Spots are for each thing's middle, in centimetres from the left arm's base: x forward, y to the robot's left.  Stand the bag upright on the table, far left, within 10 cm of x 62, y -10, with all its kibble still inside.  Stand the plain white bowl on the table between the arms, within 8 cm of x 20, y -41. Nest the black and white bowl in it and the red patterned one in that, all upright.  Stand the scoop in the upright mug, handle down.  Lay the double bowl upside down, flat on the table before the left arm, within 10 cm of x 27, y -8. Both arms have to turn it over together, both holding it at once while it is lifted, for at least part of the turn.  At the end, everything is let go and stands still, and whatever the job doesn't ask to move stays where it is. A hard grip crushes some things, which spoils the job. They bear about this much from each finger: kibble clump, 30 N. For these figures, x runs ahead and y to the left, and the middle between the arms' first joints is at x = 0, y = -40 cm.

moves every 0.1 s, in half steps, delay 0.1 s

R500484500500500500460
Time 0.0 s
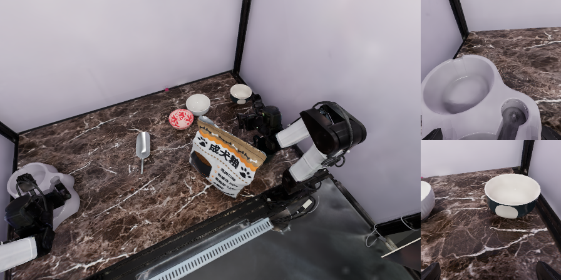C557 R547678400466533588594507533094 L355676313448536577584507554094

R500468500500500500460
R497436497500500500472
R494400495
R482378483500494500500
R471376462495490497500
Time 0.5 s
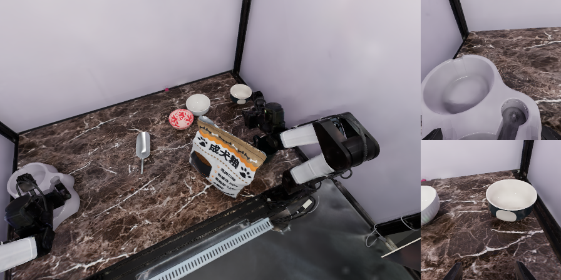C557 R546667399465531588594507535052 L355676313448536577584507554094

R460392433484486491500
R453408410477484487500
R452414390472480485500
R457412379470480484500
R463408371471478482500
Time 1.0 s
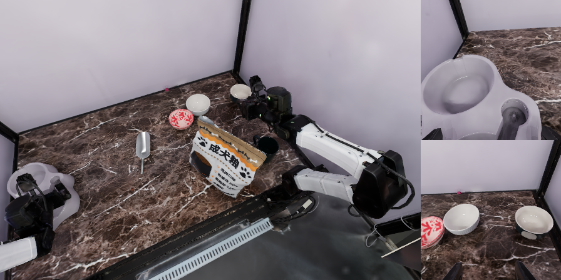C557 R534641384451535580587507550052 L355676313448536577584507554094

R467404366471476482500
R470410363472474479500
R474414360474474479500
R476428357479470475500
R476440355484468473500
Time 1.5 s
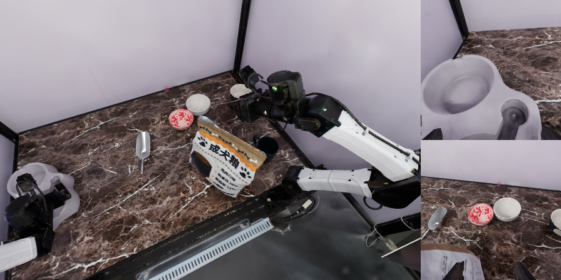C557 R522616356434545560570509570052 L355676313448536577584507554094

R483474369490472469500
R491496386499476469500
R506514424504488473500
R513516453509496480500
R517500488509506491500
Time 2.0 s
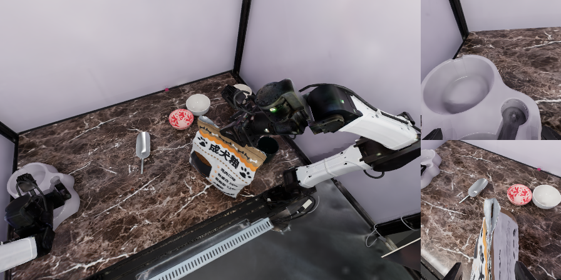C557 R515615332431560541552501586052 L355676313448536577584507554094

R516488503507508499500
R512484512505510503500
R509482513505508504500
R507482510505508504500
R507480510503506503500
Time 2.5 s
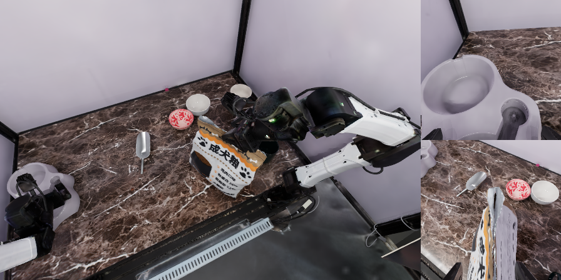C557 R517616331433561543553498585052 L355676313448536577584507554094

R506482507503506503500
R504486506
R501498503
hold
hold
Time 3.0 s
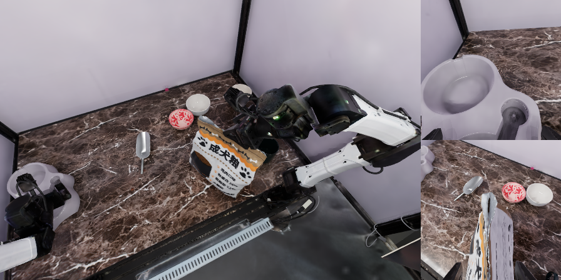C557 R517613332433559546555498583052 L355676313448536577584507554094

R499504497
R499504497
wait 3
R497528501496500494500
R495552502492500488500
R493570501490500484500
R491576500488500483500
R490552498489498491500
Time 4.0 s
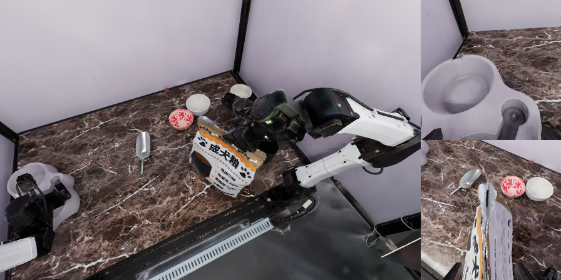C557 R518621333438565545555495583052 L355676313448536577584507554094

R489528495492498498500
R489512495494498504500
R490508498494498504500
R492510498
R492508498
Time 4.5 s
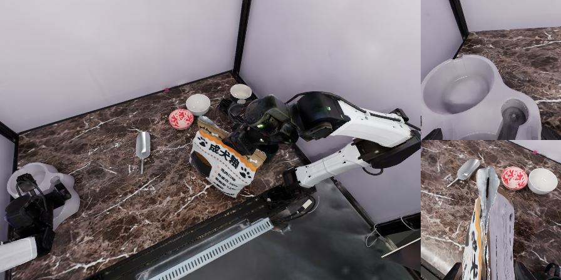C557 R517623333440567543555496583052 L355676313448536577584507554094

R495506497497498503460
R495502497499498502460
R498498499499500502462
R500498500501500503486
R500498500501500503488
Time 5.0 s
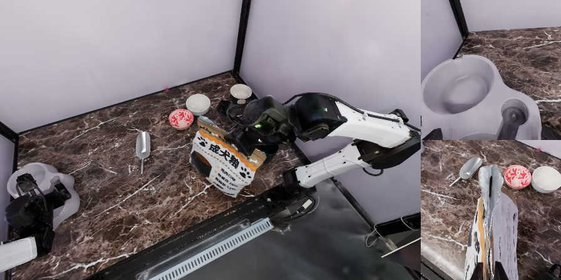C557 R517625332439568542555498584013 L355676313448536577584507554094

R500498500502500501488
R500498500500500500488
R490470502501500507490
R481444502500502513490
R482418501500500513490
R482392501500500513490
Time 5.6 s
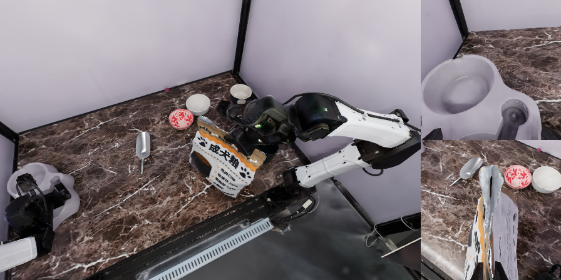C557 R516624332440569541554497584012 L355676313448536577584507554094

R487394505502502519490
R493400506504502524490
R494410513506506529490
R489410515509506533490
R488412517509506533490
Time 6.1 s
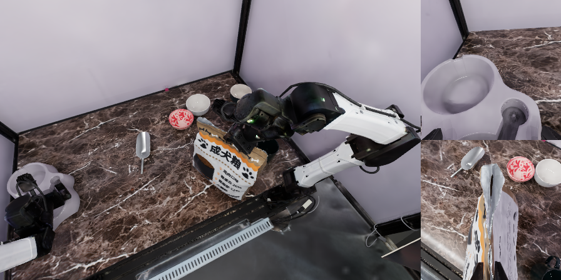C557 R516622330445575538553496585012 L355676313448536577584507554094

R485412517508506535490
R484414517509506533490
R480418515508506535490
R479428512509504533490
R482444516508506526490
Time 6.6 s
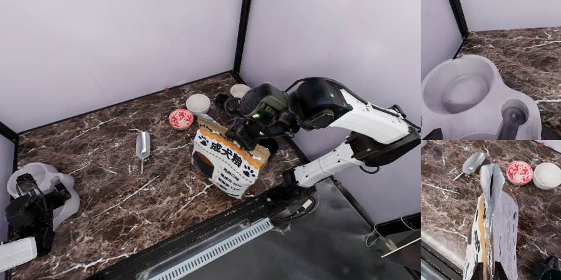C557 R516616331441571538553499585012 L355676313448536577584507554094

R485460513508506521490
R487470509506504516490
R487478505503502512490
R487484500501500512490
R487488499500498509490
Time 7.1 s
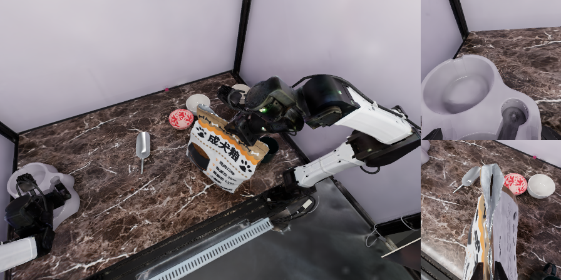C557 R516613333439567542556498583012 L355676313448536577584507554094

R487490499498498508490
R486490498498498508490
R486490498498498508490
R485492495498498508490
R468480494498490508490 L500484500500500500462
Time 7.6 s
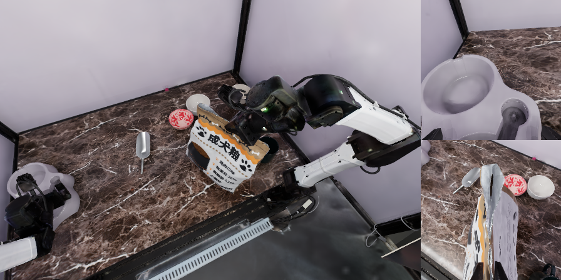C557 R516613333438566542555498583012 L355676313448536577584507554094

R454468490500480509490 L500468500500500500462
R429452483502462510490 L507436499500504500475
R405440476503450512490 L512400503504506502500
R391442465503438512490 L542372508504522502500
R384446456502430514490 L571366508498536499500
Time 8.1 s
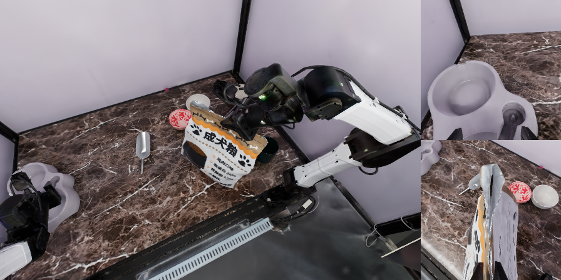C557 R510607333433566535542495590012 L356664312448534578584506553056

R387452448500426513490 L615382504489558495500
R392454442498422514490 L642396502483572494500
R399458438499420513490 L659410494479582493500
R405460434499418513490 L668416489478586494500
R413464431497416512490 L672414484480590495500
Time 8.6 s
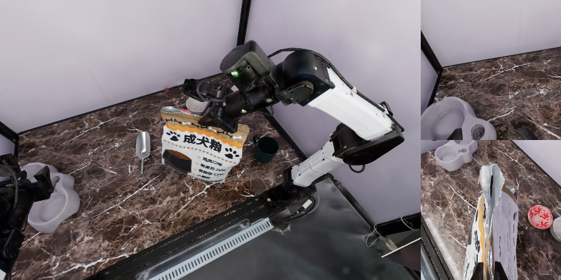C557 R494603330426567512510493599012 L378637313481533592598505518056

R421470427494416508490 L675406479485592495500
R433480425493418506490 L675400474487592494500
R444486421490418502490 L676398471489594495500
R460490424488428503490 L676402471490596493500
R473490428485438504490 L676404466490596493500
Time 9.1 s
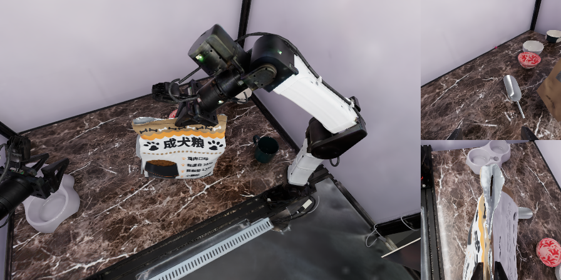C557 R479601327428568490476489596012 L409615312532537587594502465056

R491490434482450505490 L675402464493594492500
R501486441482462505490 L675398459497594492500
R505484445480468506490 L673400458500590491500
R502484448480472506490 L669404459502586490500
R498484451479474508490 L655426470502570492500
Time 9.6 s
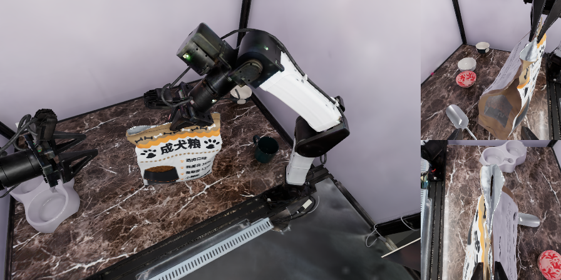C557 R478602325431570484467488594012 L441596308574535557562498421056

R497482450478474510490 L639446480502556492500
R496482452478474510490 L603470490501536494500
R495484454479476508490 L576482497500522496500
R495484458481480509490 L541482497502510496500
R495486463481482507490 L522474495504506495500
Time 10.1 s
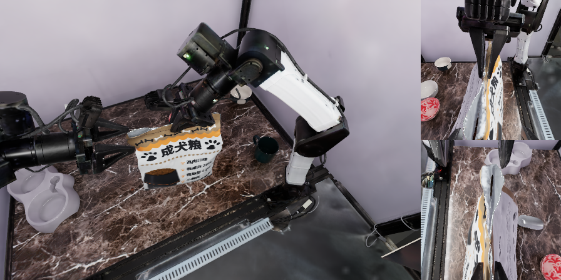C557 R478601323431569479462490592012 L461593307586535536540495409056

R495486467484486506490 L509472495507502494500
R495488472487488505490 L505470498507500494500
R497490479489490506490 L505472498507500494500
R496490485491494505490 L505472498507500494500
R496492489494496504490 L505476498506500496500
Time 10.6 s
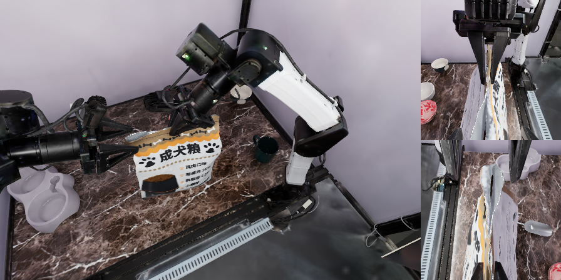C557 R478601320431567472458495590012 L462592307587534536540495408056

R497492492496498505490 L503480497
R497494497 L501490498
R496494500
R496496500
R496496500
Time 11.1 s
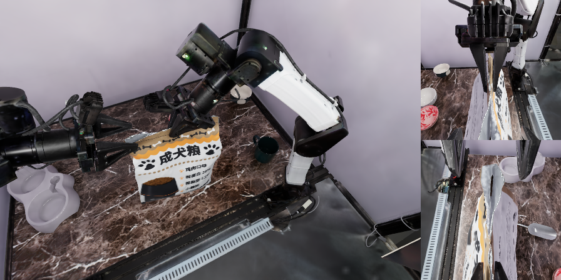C557 R478600319431566470456496590012 L463589307587532537540497408056

R496496500
R497496503
R495494502
R497490503
R496484500501500507490
R495484502503500508490
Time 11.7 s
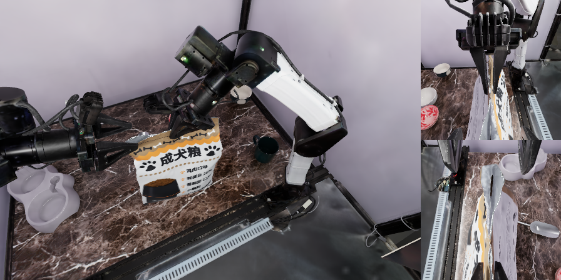C557 R478602319433567469457498590012 L463589307587532537540497408056

R496484500503500508490
R495484502503500508490
R495484502503500508490 L511516505
R494484504503500508490 L521528512499502502500
R495484502503500508490 L533544519498504504500
R495484502503500508490 L540554527496504505500
R495484502503500508490 L538554533
R494484504503500508490 L533552533
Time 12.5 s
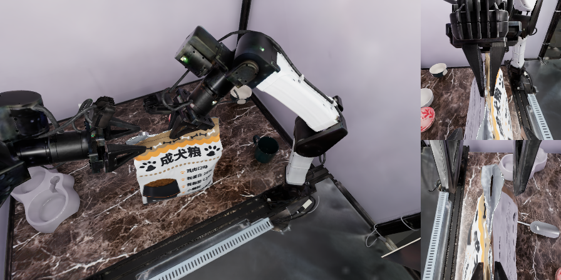C557 R478602319433567469457498590012 L468594309588533535538497407056

R494484504503500508490 L520534524
R495484502503500508490 L510518516
R495484502503500508490 L506508511
R495486502501500507490 L505510509
R494488504502500505490 L506512507
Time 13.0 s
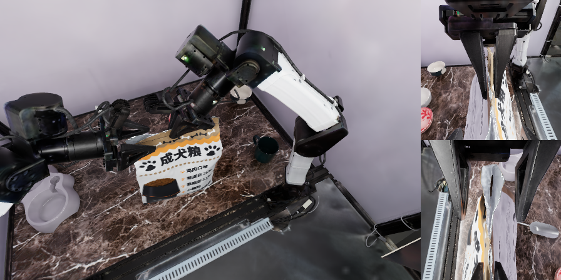C557 R478601319432567470457497590012 L469597311587534535538498407056

R492492503 L506514507
R493494501 L504514506497500501460
R493502501 L504512506497500501460
R492508503 L503508503499500502460
R492508503 L501504503499500502483
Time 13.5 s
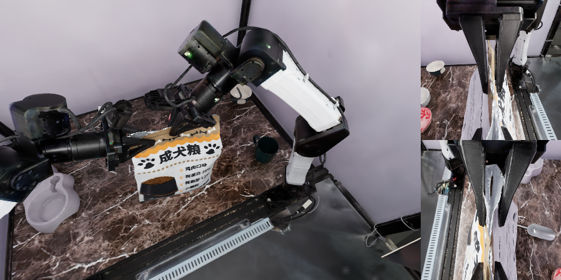C557 R479599319431565470456495590012 L470599311588534533536496407016

R489506504 L497502505500496500486
R489506504 L497500505502496501486
R490506502 L497500505502496501486
R501524503496504489490 L501474516514496493490
R513542501495504478490 L506446525527496488490
R513542501497504479490 L504446524527496488490
R511540501496504480490 L505446522527496488490
R510538498496504480490 L502446519527496488490
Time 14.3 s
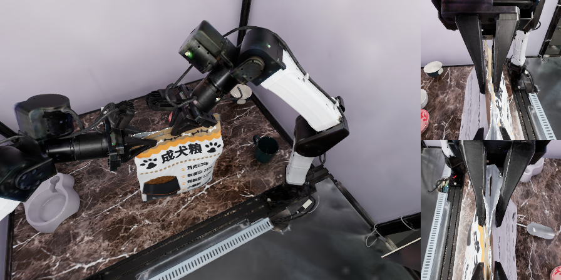C557 R479600320431566470456495590012 L471599311588533533536496407015

R509538495496504480490 L501444516526496488490
R508538497496504480490 L501444516526496488490
R509536495495502482490 L500444515525496489490
R507536494495502482490 L500442515525496489490
R507536494495502482490 L500442515525496489490
R506536496495502482490 L500444515525496489490
R506536496495502482490 L500444515525496489490
R506534496497502483490 L500444515525496489490
R506534496497502483490 L500444515525496489490
R504522495496502489533 L500450513522496490490
R501512494496500494533 L499456511519498491490
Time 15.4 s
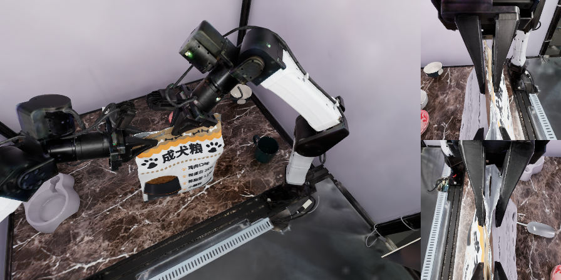C557 R479600320431566470457496590015 L471600312588533534537497407015

R501512494498498495528 L500456509519498491490
R509528504501500487500 L503440488521508488490
R521522512499500493500 L504422471525514485488
R531512519496500498500 L509406462527520479490
R545486527489500515500 L514396460529524476493
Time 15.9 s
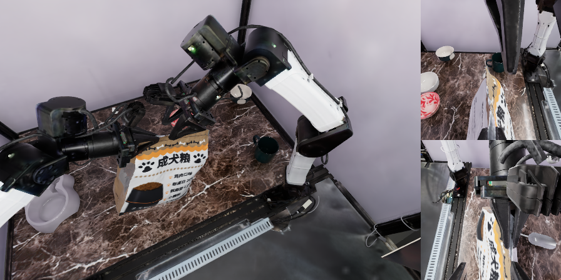C557 R478594317426557465455496589043 L469608319580543542548496412009

R551464537484502526500 L516390461531524475493
R540474538483504523500 L499390473531516475492
R525488531484502517500 L480390486528506478492
R506514531484504506500 L446388513528488478492
R495536535484506497500 L415386542529470480492
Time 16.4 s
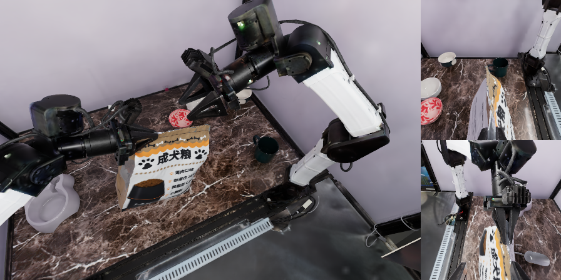C557 R488579319414532461457494590043 L468604320581538544548498413009

R485556546483512485500 L389380565531456481492
R482564553482516481500 L375372581534444483493
R475580559479522473500 L367364589539438483493
R470596565478526466500 L364360590541436482493
R462612573474532460500 L365366592541434482493
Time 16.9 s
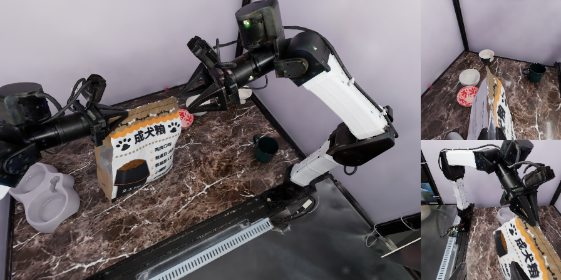C557 R487580324411526462461503592043 L444597336561534572576500435009

R456624581473536454500 L366374595540432481493
R446646594468542446500 L365392598535430481493
R439662604466548440500 L361408606533428482493
R434680610464552435500 L355428605530426483493
R435690613463554432500 L348438602528422487493
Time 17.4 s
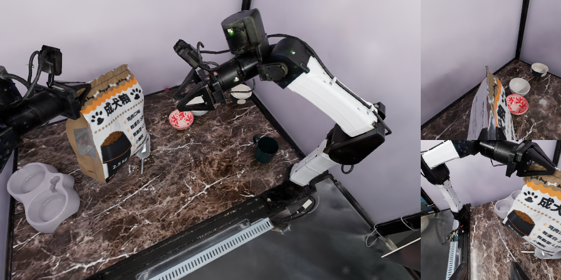C557 R480591332410533470478525594043 L419592354526529592596499473009

R439694613463554432500 L343446593528420487493
R444696613465556433500 L341448588529418489493
R447704615463558432500 L341458577534420489493
R451710612463560432500 L342468571535420490493
R452718614463562432500 L369482556539434492493
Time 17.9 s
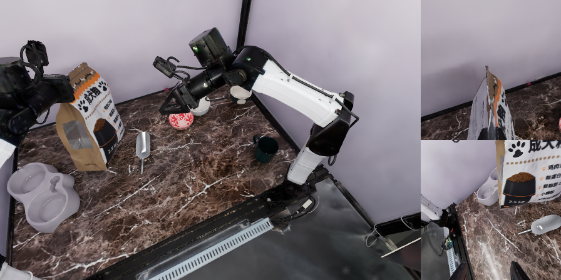C557 R468612345415549482510548587043 L392603370483533593598499518009

R454720615465564431500 L394492544538446493493
R456720616466568434500 L430484527539464496493
R457712617467570437500 L459482517537476497493
R461706610471566443500 L477468512534486498493
R464704602474562446500 L485460509530490496493
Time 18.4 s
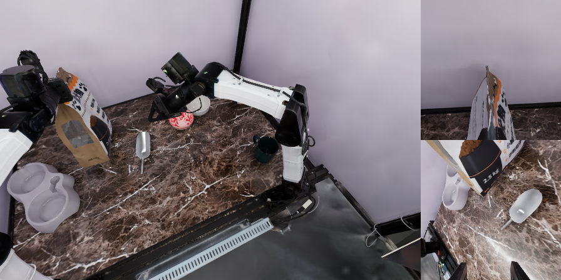C557 R454641358426567494549560563043 L379611376464528589592497539009

R473692582480550453500 L489458504526492496493
R481680566485538456500 L490456502523492497493
R495650548493526462500 L490458502523492497493
R504624539500516467500 L489458504523492497493
R520600529503510470500 L489458504523494497493
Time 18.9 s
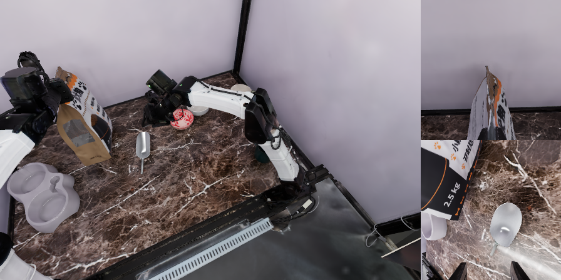C557 R443662367433574499566560544043 L378611376462527589592496540009

R528584521504506471500 L492458503522496499493
R531578519504504471500 L496456505520498500493
R535578516503504469500 L500456504520498500493
R535580516503502469500 L500456504520500500493
R537584515503502469500 L500456504520500500493
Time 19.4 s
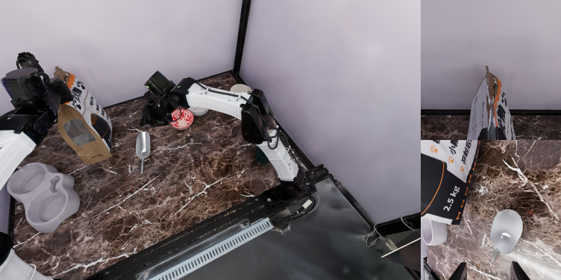C557 R442661368432573500566562543043 L378611376461526588591495542009

R542586510502502468500 L498456504520500500493
R541568506501502470500 L500458504520500500493
R537544501499500478500 L500458504520500500493
R529524500499500484500 L500458504518500499493
R521512498498500490500 L500458504517500501493
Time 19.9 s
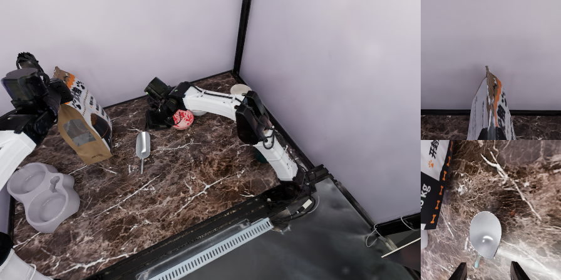C557 R445671369441581502573552544043 L378611376460526588591495542009

R512506499 L500458504517500501493
R505500498 L500458504517500501493
L500458504517500501493
R498496499 L500458504517500501493
R497496501 L500458504517500501493
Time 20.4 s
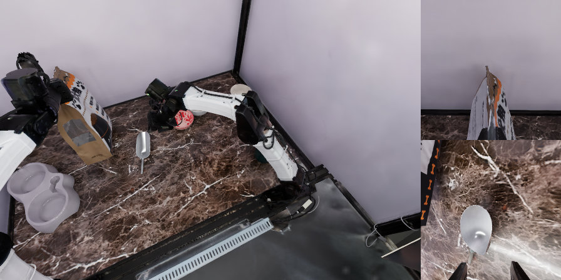C557 R447672368444583501575550543043 L378611376460526588591495542009

R497494501 L500458504517500501493
R497494501 L500458504517500501493
R497496501 L500458504517500501493
R497496501 L500458504517500501493
R497496501 L497458505517500501493
R497496501 L497458505517500501493
R497496501 L497458505517500501493
R497496501 L502460505518500499493
R497496501 L502460505518500499493
R486514502 L494446504517494501493
R475534502499498502500 L485432504517488501493
R461556504 L468430503514476502493
R452578504497496501500 L453430502514462502493
R452572504 L443450509514454502493
R456554500498496504500 L442486517510450502493
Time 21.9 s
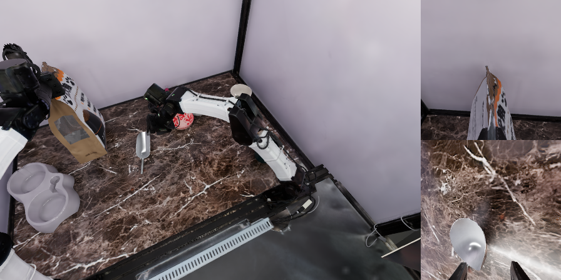C557 R443683370446584501576549543043 L372599373450522584585496552009

R466522493499496506500 L451536526504456502493
R473498492499496506500 L462576529498464499493
R478488490499496506500 L479602526485476500493
R479490488499496506500 L491606524478486499493
R487500485 L498598523479492497493
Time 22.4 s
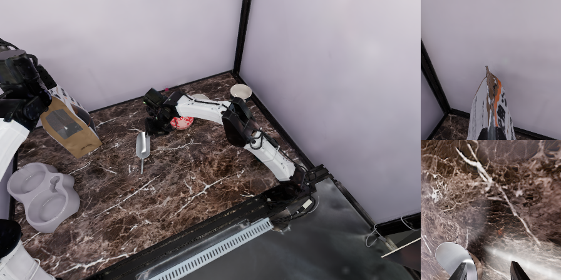C557 R440685372444583501575550543043 L365600372434521572574498567009

R490506482 L502596525481494498493
R490506484 L508592521487496500493
R492506488 L514590517489496504493
R494504493498498499460 L522588510495496506493
R497500501500500500460 L528568497500496509493
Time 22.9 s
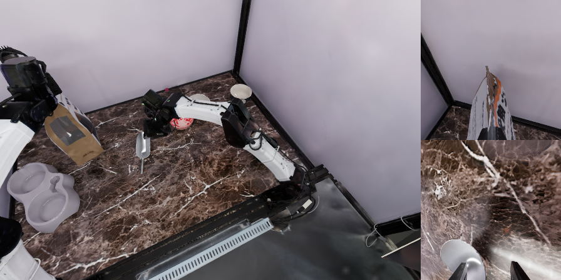C557 R439686369444583499574551544027 L366611373434527570574503568009

R498494504500500500473 L531536486510494511493
R503494503 L531536481508496512493
R503494503 L527532479507496514493
R505496503 L524532480505496513493
R505482503502500501496 L524534480505498513493
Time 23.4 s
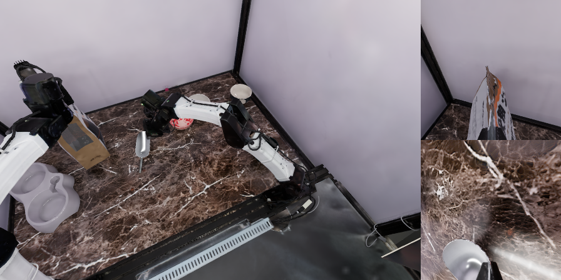C557 R438686369443582499573551544005 L371613369432518571573501569009

R506466501503500503496 L526536481505498513493
R504440502505500509496 L527538479507498514493
R504418502508500512496 L528540478507496514493
R504418502508500512496 L527540479505496513493
R505422503506500511496 L524538480505498513493
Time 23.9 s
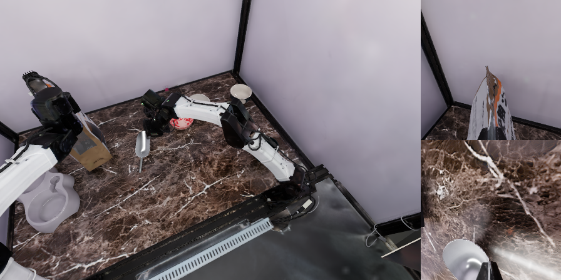C557 R438684369443582499573552545005 L376616364431510572572501569009

R505434503505500509496 L518550490494498513493
R506452501504500506496 L511562496484500510493
R506458501504500506496 L506558501483500508493
R506458501504500506496 L504558502483500508493
R506460501504500506496 L505556503483500508493
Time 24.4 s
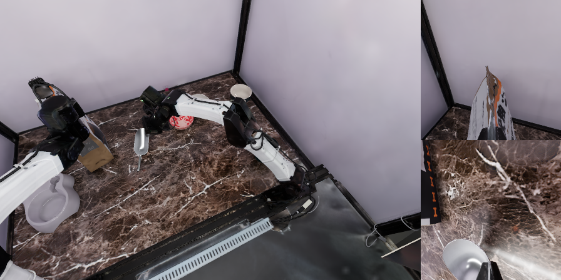C557 R439680369441581500572552545005 L377617363431506572572501570009

R501464503504500506496 L505556503483500508493
R498480504 L505556503481500507493
L505556503481500507493
R499512502 L504528502493500506540
R499514502 L502498501503500503540
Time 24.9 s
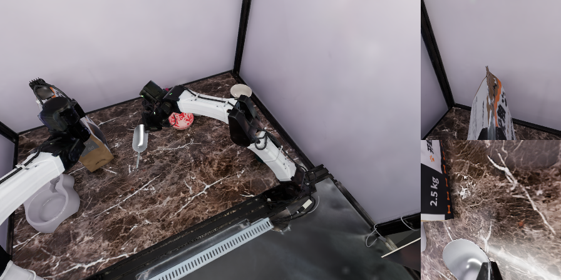C557 R439674369439579501571554546005 L378617362430504571571501570015

R499512502 L510494492502500501533
R499512502 L526534492482504501500
R497510501 L542578499463506503500
R497510501 L557604506452508504500
R499510502 L553620513445508505500
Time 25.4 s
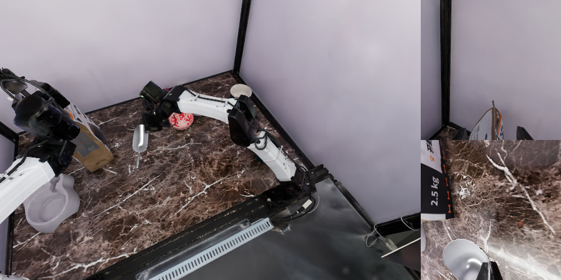C557 R439674369439579501571554546005 L379594353427488568569481570048

R499510502 L544630518441508508500
R500510500 L531644529439508509500
R500508500 L523654541436508510500
R500508500 L521662549433508511500
R500508500 L524666553433510511500
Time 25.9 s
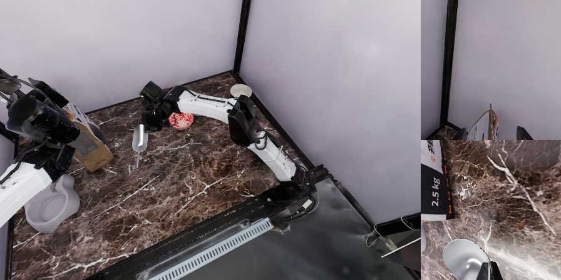C557 R438674369438579501570554546005 L382590348427487567568477570048

R500508500 L524662553435510512500
R500508500 L524662553435510512500
R500508500 L522654552438510511500
R500508500 L521636549445510510500
R500508500 L517612539452508509500
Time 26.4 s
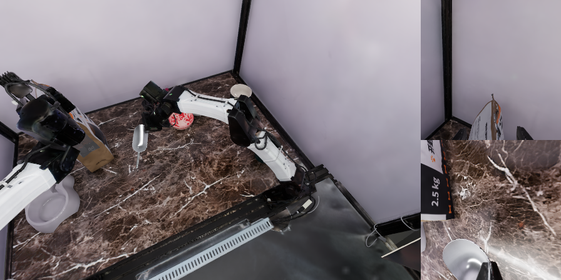C557 R438675369439579501570554546005 L384600352428493569569486571048

R500506500 L512582523459506508500
L505552509471502506500
L498530499478500505500
L497522497483498503500
L497518497486498502500
